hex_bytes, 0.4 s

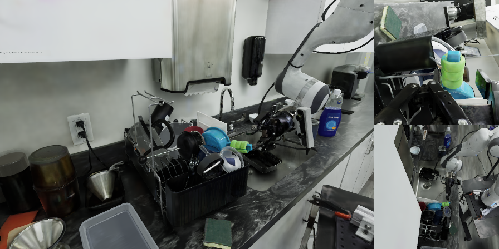R 208 271 575, -82 20 -54, -26 -96 5, 50. Camera 622, 0 35 94, 100 1 0

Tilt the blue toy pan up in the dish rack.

8028049228008008006D1
